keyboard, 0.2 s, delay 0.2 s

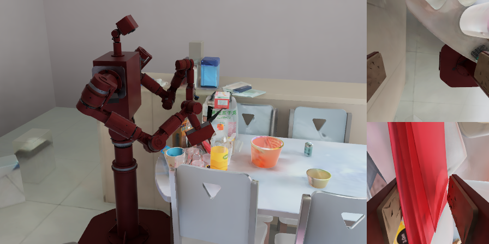R 134 812 1811, 42 89 17, 90 -44 8, 31. L 45 725 2252, 1 100 -2, -11 -2 -99, 74. Camera 897, 0 34 94, 100 0 0

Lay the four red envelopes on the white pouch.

R> a11 f4 s2 k1 j7 z4
